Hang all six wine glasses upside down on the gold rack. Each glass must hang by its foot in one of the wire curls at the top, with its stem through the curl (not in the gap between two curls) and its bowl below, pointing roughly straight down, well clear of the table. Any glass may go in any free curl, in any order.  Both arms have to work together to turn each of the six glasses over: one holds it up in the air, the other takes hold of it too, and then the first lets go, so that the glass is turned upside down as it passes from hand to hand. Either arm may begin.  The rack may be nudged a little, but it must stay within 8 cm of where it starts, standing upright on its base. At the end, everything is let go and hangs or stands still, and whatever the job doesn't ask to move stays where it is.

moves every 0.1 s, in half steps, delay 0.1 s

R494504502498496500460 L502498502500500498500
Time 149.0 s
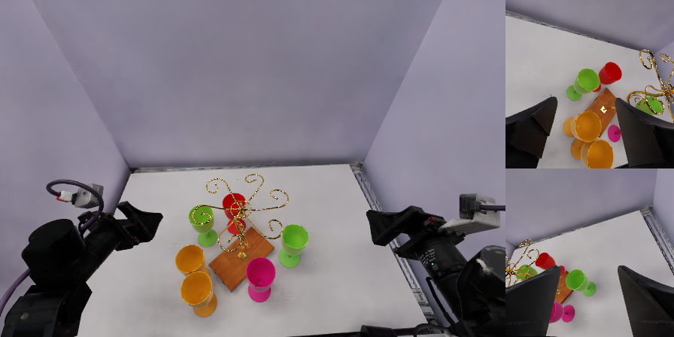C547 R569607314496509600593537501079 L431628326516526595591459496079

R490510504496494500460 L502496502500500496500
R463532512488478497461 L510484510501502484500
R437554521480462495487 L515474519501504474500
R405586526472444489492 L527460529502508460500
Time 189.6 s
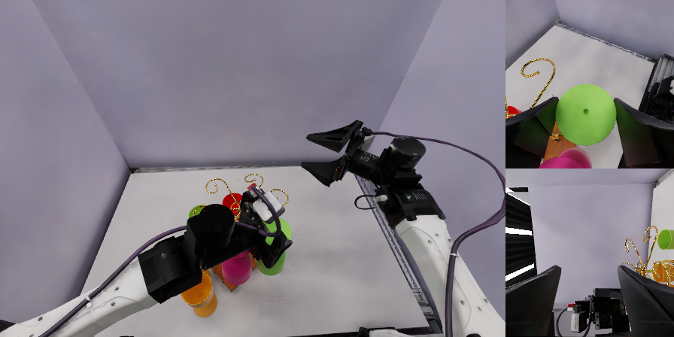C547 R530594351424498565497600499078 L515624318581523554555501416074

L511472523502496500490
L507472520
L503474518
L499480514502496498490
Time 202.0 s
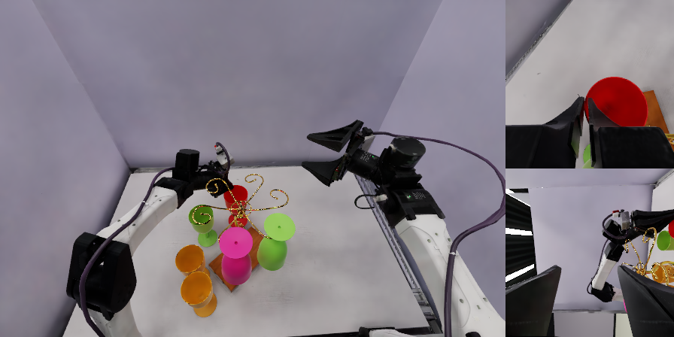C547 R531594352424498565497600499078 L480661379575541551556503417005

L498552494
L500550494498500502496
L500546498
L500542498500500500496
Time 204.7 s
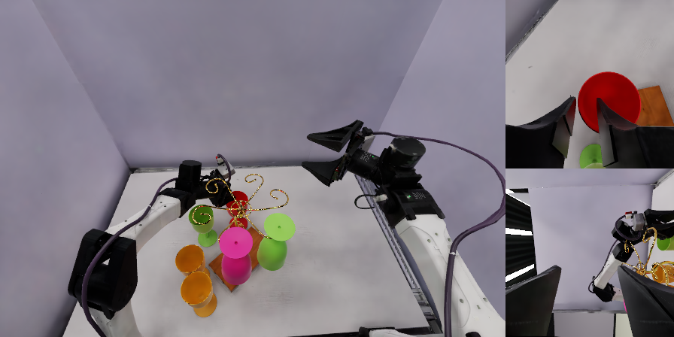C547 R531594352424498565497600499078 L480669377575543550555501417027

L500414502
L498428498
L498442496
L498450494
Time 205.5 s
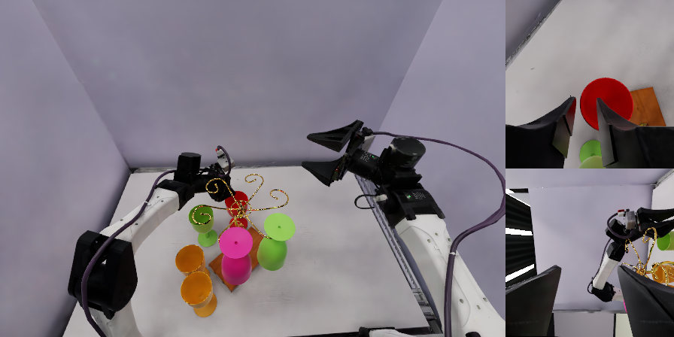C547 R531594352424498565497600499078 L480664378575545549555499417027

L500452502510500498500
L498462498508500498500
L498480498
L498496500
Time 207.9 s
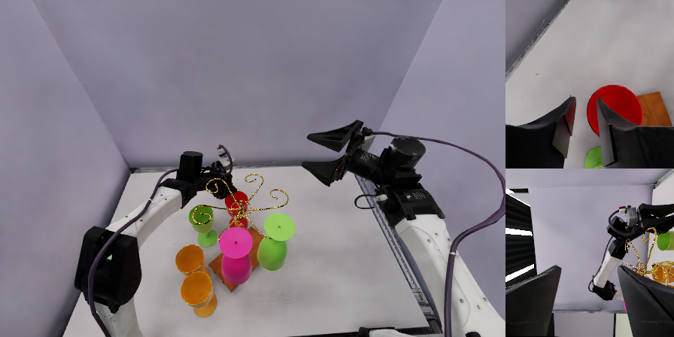C547 R531594352424498565497600499078 L481666382575542551555502417027

L504552498
L502542500
L504532500
L502522500
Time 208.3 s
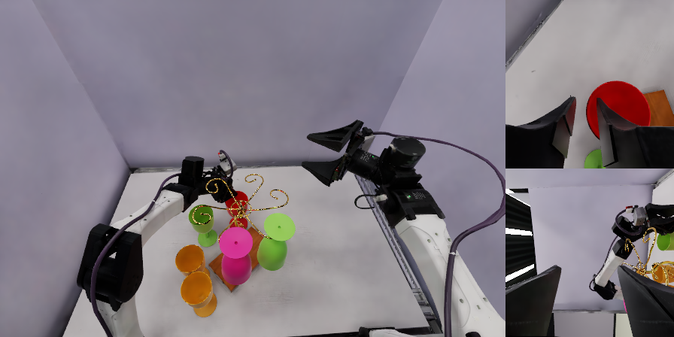C547 R531594352424498565497600499078 L481671382575543550555501417027

L502518498
L502518498
L502520496
L502520496
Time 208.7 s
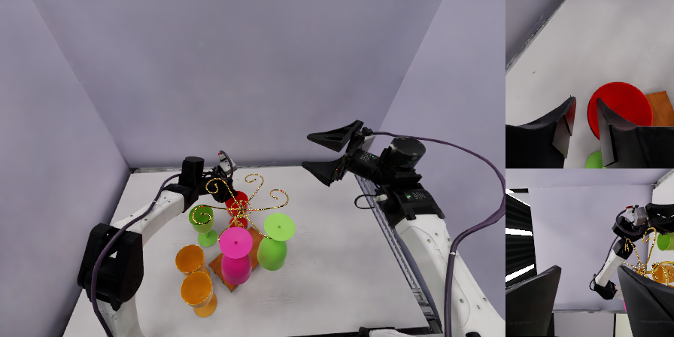C547 R531594352424498565497600499078 L481671382575542551555502417027

L502520496
L502512498
L500504498
hold
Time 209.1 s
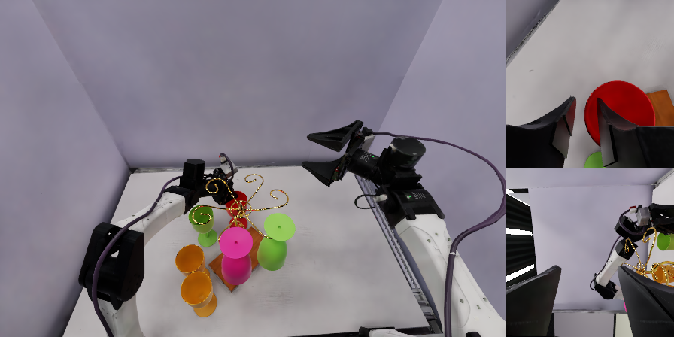C547 R531594352424498565497600499078 L481673381575542550555502416027

hold
hold
hold
hold
L500498500498498500472
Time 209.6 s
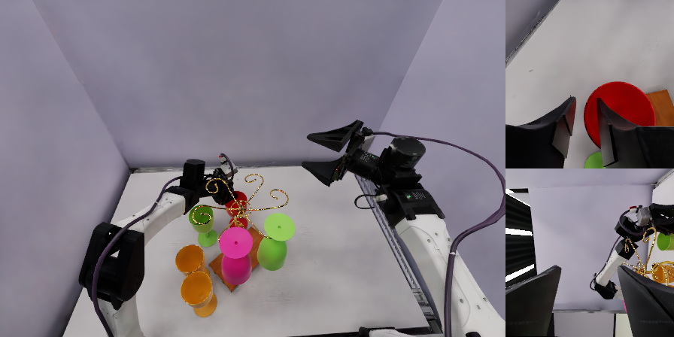C547 R531594352424498565497600499078 L481673381575542550555501416027

L500498500498500500472
L500498500498500502484
L498502500500500502489
L498502500500500502490
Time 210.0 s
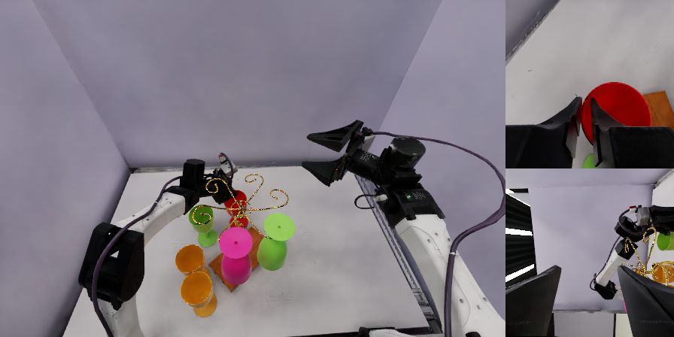C547 R531594352424498565497600499078 L482673381576542550555500417011

L498502500500500502490
hold
hold
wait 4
L498492502
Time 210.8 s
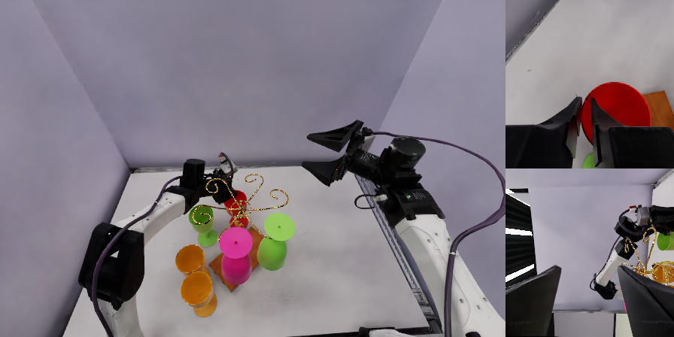C547 R531594352424498565497600499078 L482673381575542550555500417011

L498486502
L498464500
L500444502
L500438502
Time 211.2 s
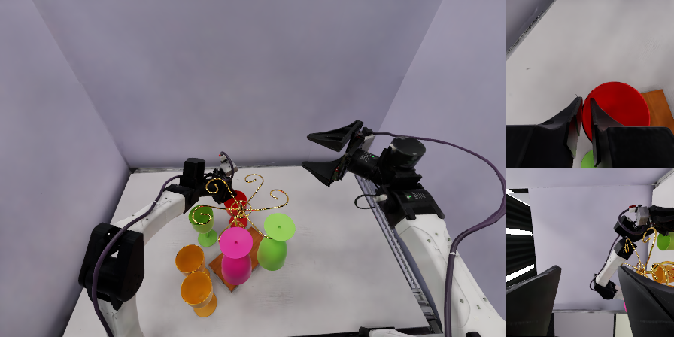C547 R531594352424498565497600499078 L481672381575545549555499417009

L502436502506500498491
L504446502508502496491
L506452500508502494491
L506452502510502492491
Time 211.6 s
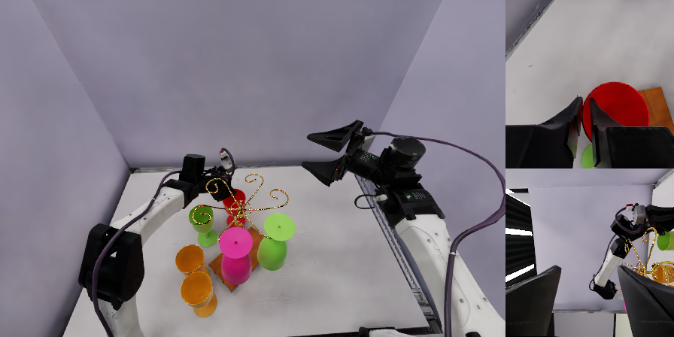C547 R531594352424498565497600499078 L480671380573548548556499417009

L508450504510502492491
L508448506512500493491
L510448506512502493491
L508450506512500493491
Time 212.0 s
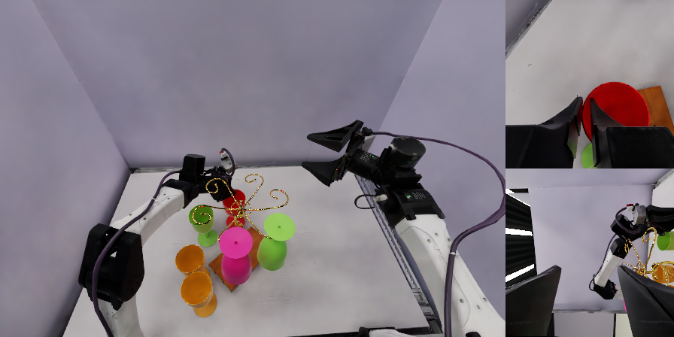C547 R531594352424498565497600499078 L480670381573548548556499417009

L506454504510500492491
L506462502508500492491
L506476502504500494491
L506492502
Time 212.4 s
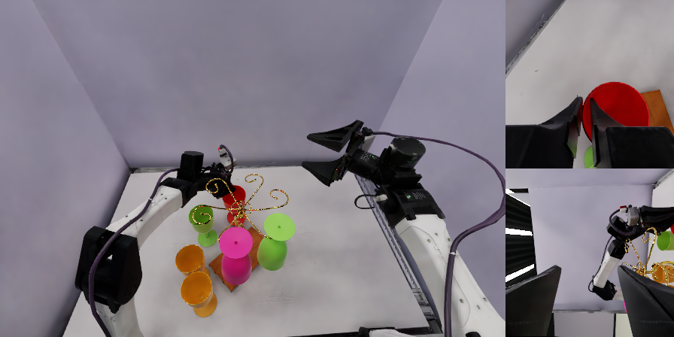C547 R531594352424498565497600499078 L481664381574544551556502417009

L504504500
L504510498
L502510498
L502510498
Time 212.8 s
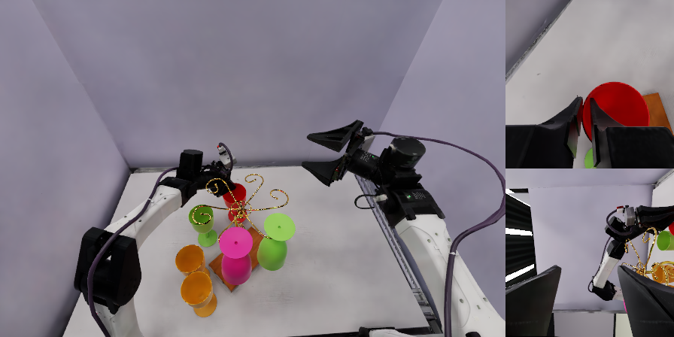C547 R531594352424498565497600499078 L481663381575543551556501417009

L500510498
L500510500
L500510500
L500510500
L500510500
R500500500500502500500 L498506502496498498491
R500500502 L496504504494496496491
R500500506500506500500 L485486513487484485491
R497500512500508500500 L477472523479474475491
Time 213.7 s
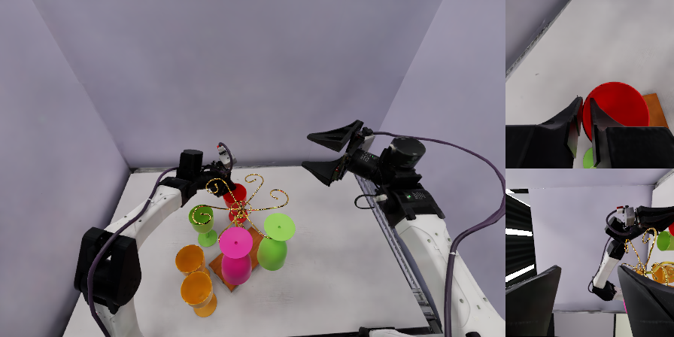C547 R531594352425498566497600499078 L481663381575543551557498418009

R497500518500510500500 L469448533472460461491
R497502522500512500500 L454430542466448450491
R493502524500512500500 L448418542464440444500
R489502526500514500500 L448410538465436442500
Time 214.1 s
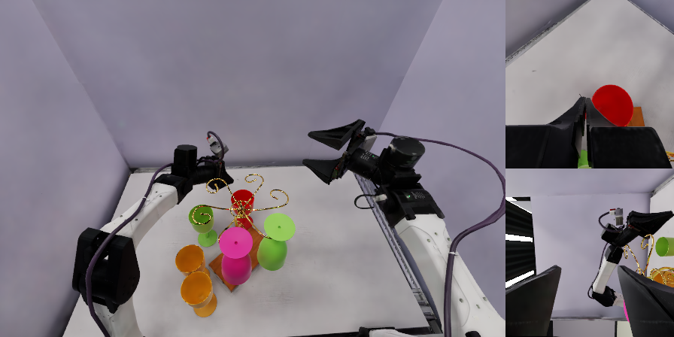C547 R532594355429498570496600499078 L478656385572536559568474432000

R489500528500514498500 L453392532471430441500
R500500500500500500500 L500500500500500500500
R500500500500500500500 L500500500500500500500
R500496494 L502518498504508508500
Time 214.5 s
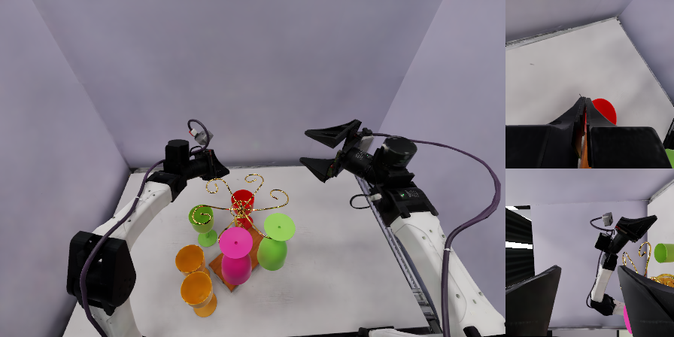C547 R531596357432499573497600498078 L476650387568532565572459445000

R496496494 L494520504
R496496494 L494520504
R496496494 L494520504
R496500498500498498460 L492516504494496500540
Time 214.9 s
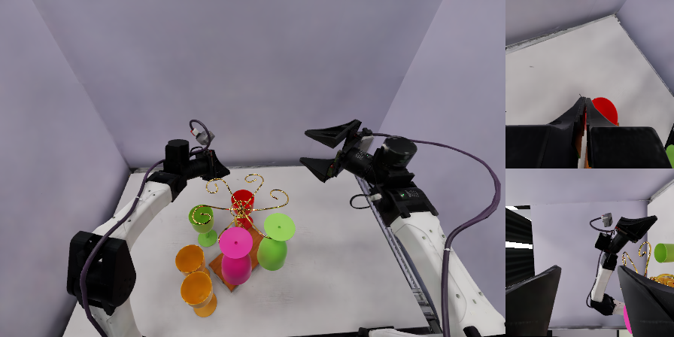C547 R531596357432499573497600498078 L476650387569532565572459445000

R496504502500496496460 L490512504492496498540
R485526515503492484464 L478496497481492481540
R477548531503486472490 L468478493469486469540
R464578550506476458494 L451454484456482452537
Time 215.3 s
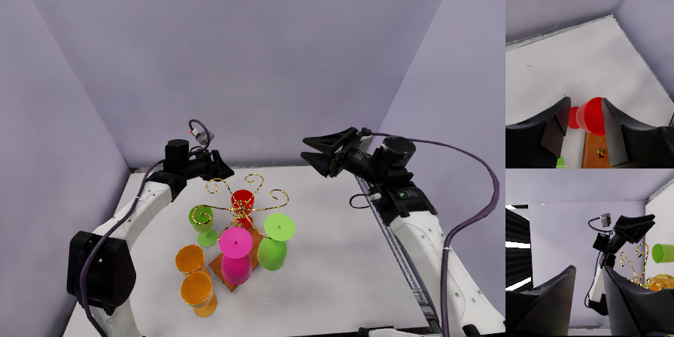C547 R531598359431502572501600498031 L476649386570532564570452448057

R451596558508468450500 L439430475451478442522
R441612557514460445500 L440404457451478436500
R438620555521454441500 L445382440455482436500
R436622549529450441500 L453374422463486440500
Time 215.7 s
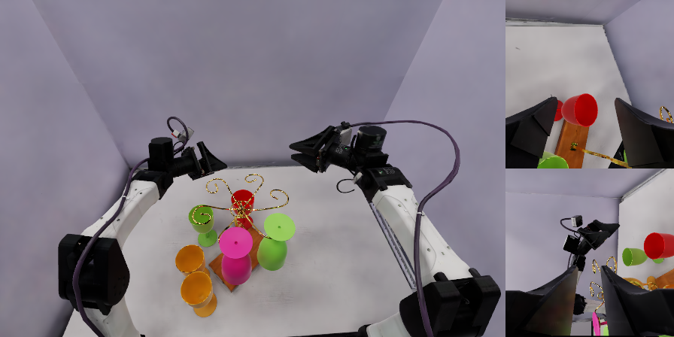C547 R523617374423520561529596504031 L466637383570526566556422471078

R438620545533446443500 L458388412464490444500
R434618535538442448500 L462412412466492450500
R435614529544440450500 L464428416468492455500
R431606517548438454500 L465436422472494459500
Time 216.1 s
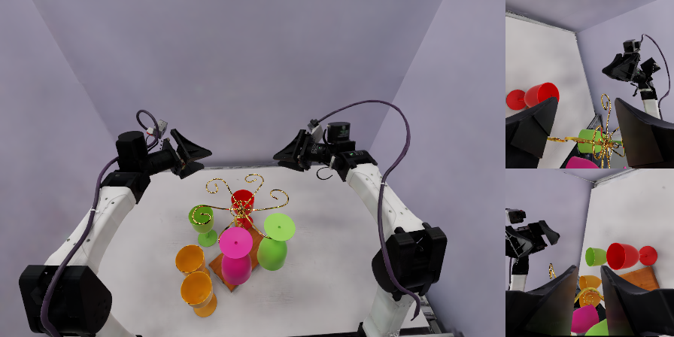C547 R515634383418532548547585524031 L461622372572518567538409482078

R428598507552438456500 L467436426476494463500
R424586497556438456500 L469436431482494465500
R424578489560438459500 L471440433483494467500
R425568483562438459500 L473448437485494469500
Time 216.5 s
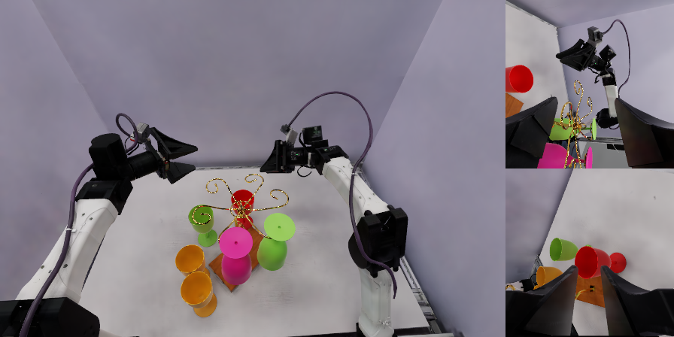C547 R504649386415540533552564557031 L457610361573511567522403491078

R429564483564440457500 L475452441485494471500
R435556483564444457500 L476458447487494475500
R439554479564446457500 L478464453487494477500
R451546478554454460500 L480474463489496479500
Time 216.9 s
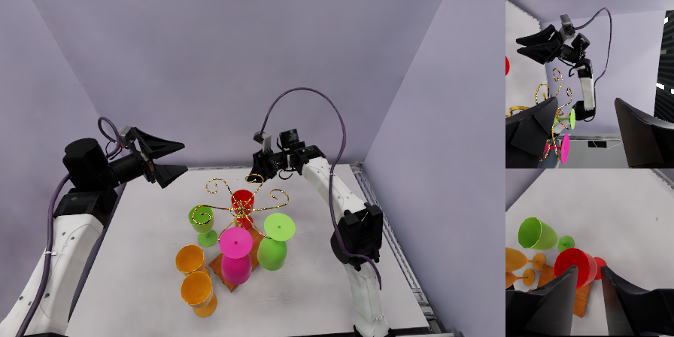C547 R493657384415548522541532586031 L455601352573504568510401495078

R461538482546460466500 L481484471489496483500
R478526489531472477500 L485496485491496488500
R490518494519482485500 L488504493492494492500
R500514494508490490500 L490510500494494496500
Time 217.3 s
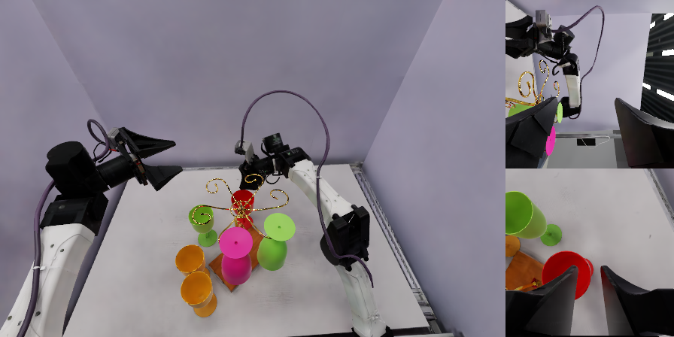C547 R488661382418555519528509595031 L454596348573501568504400498078

R498510494502494494500 L490514502494494498500
R496508494 L490512504496494498500
R494506492 L490512504496494500500
R494506492 L490514504496494500500
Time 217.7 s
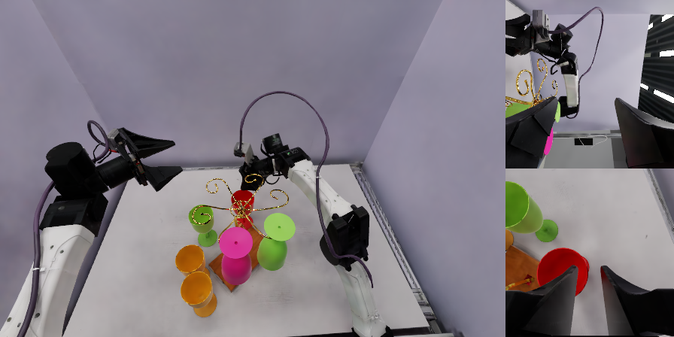C547 R488662382419556518527507596031 L454597347573501568503400499078

R494504492 L490512504498494500500
R494500494 L492510504
R496498498 L496506504
L498500504
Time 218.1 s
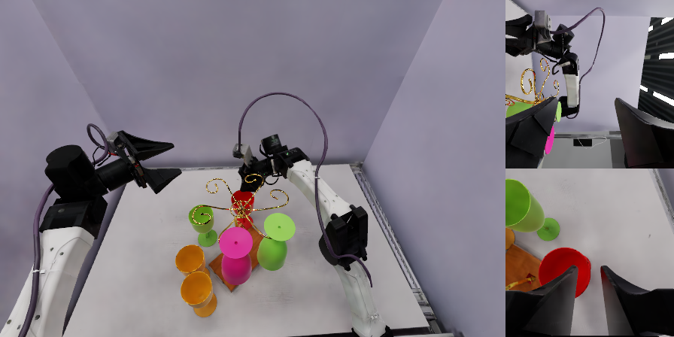C547 R488662381420557517526508596031 L453598347573502569502400501078

hold
hold
hold
hold
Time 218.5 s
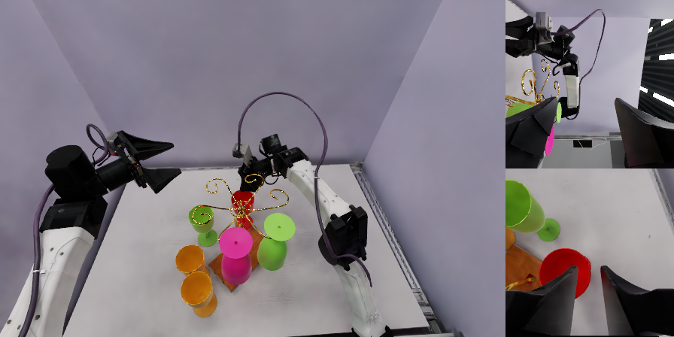C547 R488662381419557517526507596031 L452598348572502569502400501078

hold
R500504500
R500506500
R498516500
R498524502
R496534502502500500500
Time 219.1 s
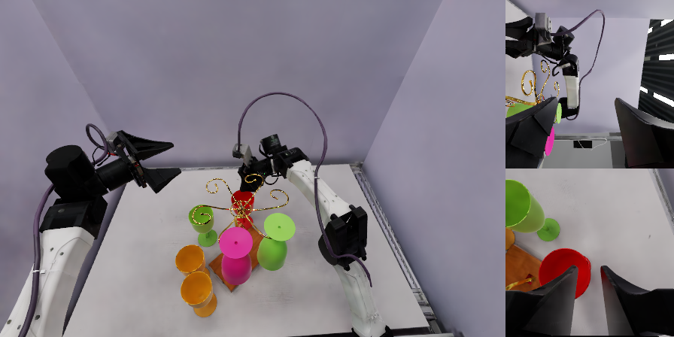C547 R488664381420557517526508596031 L452598348572502569502400500078

R496530504
R494524506506500504500
R494508508510500506500
R494494508512500507500
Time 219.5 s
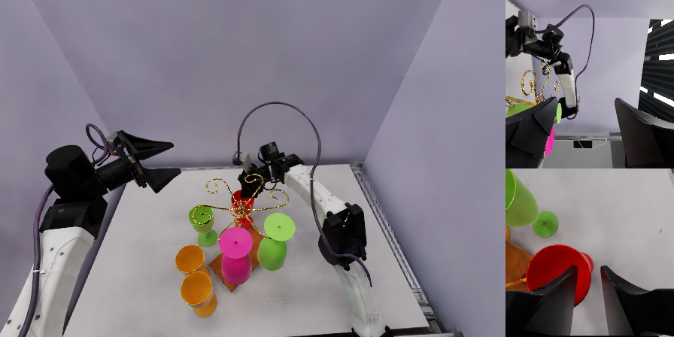C547 R487673381421559515526511596031 L452598348572502569502400500078

R494482506512500507500
R494470504512500507500
R496468502510500504500
R498468498508500504500
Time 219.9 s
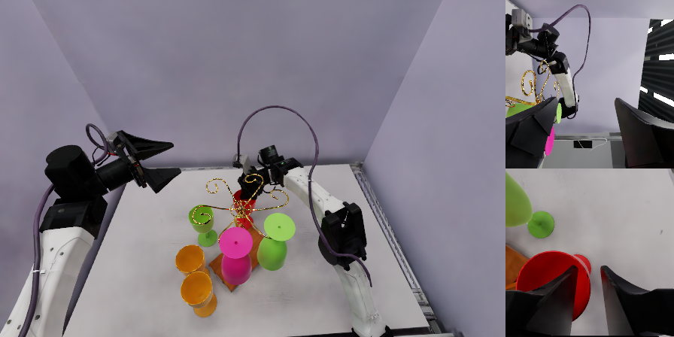C547 R487675382420558516526509596031 L452598348572502569502400500078

R498468496508500504500
R498468498508500504500
R498470496506502504500
R498470498506502504500
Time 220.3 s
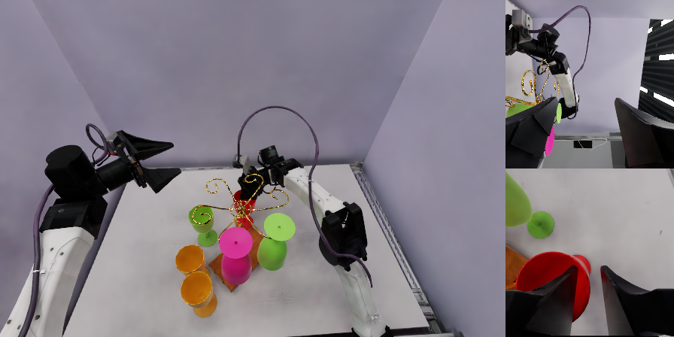C547 R487673382419557517526508596031 L452598348572502569502400500078

R500478500
R500490502
R500504502
R502512500
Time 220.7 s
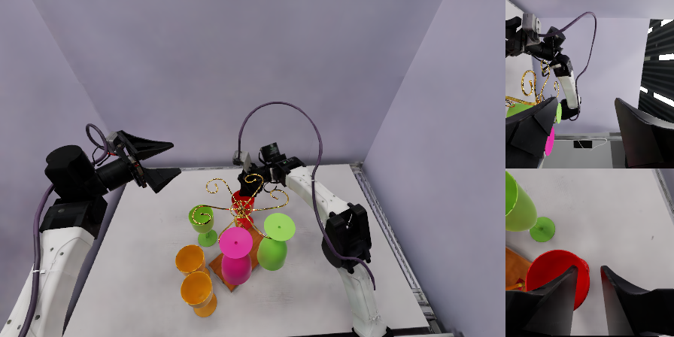C547 R486670382419555519526506596031 L452598348572502569502400500078

R502512500
R502512500
R502510500
R500510500
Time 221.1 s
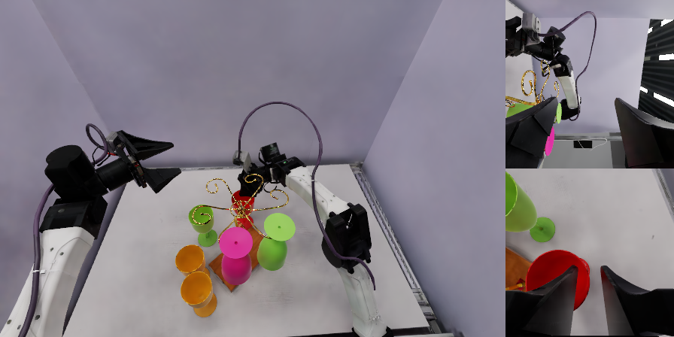C547 R487670382419555519526506596031 L452598348572502569503400500078

R500510500
R500510500
R500508500
R500510500
R500512500
R500512500498498498469
R500512500498498498469
R500510500498498498482
R500510500
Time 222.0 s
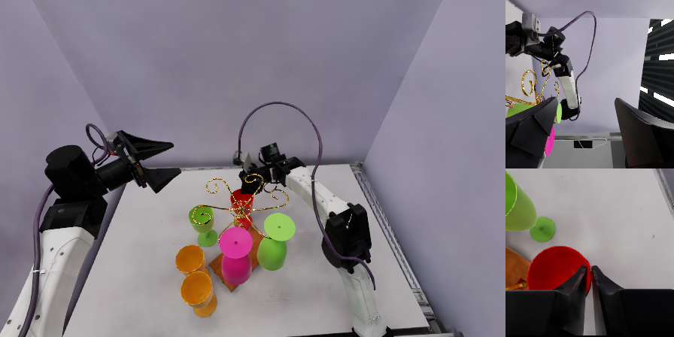C547 R487670381419555519526506596005 L452598348572502569503400500078

R500510500
R500508502
R500508502
R500508502
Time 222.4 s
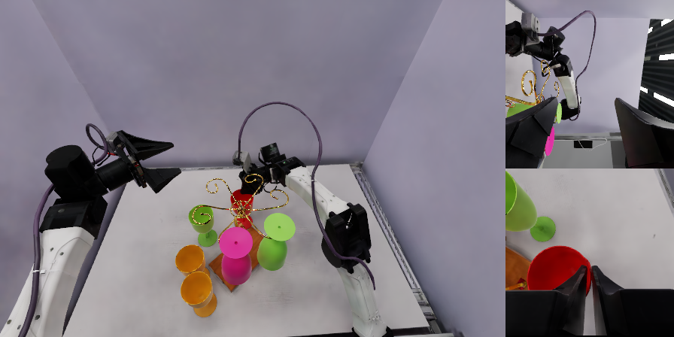C547 R487670382419556518526507596005 L452598348572502569503400500078

R500508500
R500508500
R500508500
R500508500
R500500500
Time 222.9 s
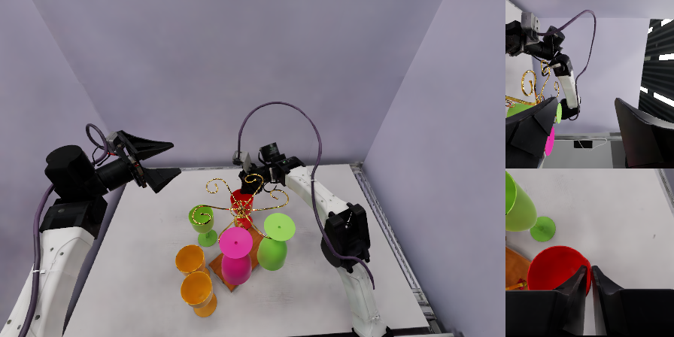C547 R487670382419556518526507596005 L452598348572502569503400500078

R502494500
R502474498
R502454498
R502444496
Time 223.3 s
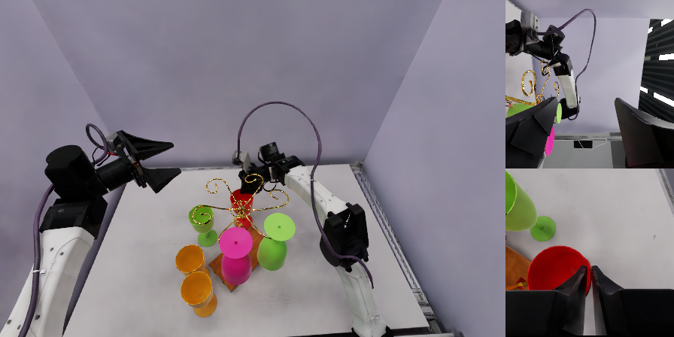C547 R486670382419557517525507597005 L452598348572502569503400500078

R504436494
R504446492
R504460492
R502472494
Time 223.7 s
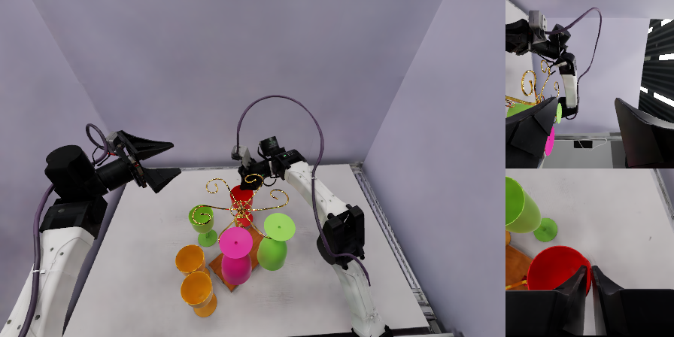C547 R487665382419557517525507597005 L452598348572502569503400500078

R502478496
R500474498
R500468500504504504496
R498468500506504504496
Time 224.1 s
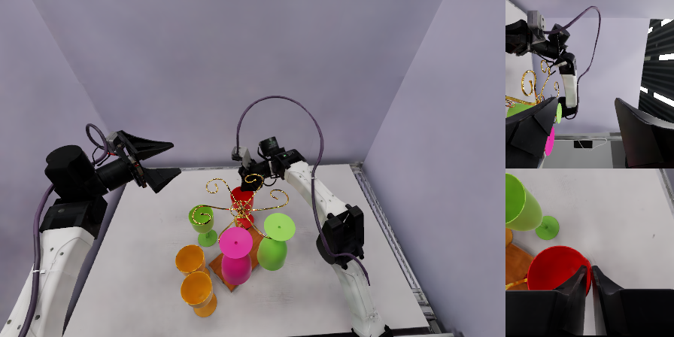C547 R487666381420558516525509596005 L452598348572502569503400500078

R498468500506502504496
R498470500506502504496
R498470500506502504496
R498470500506502504496
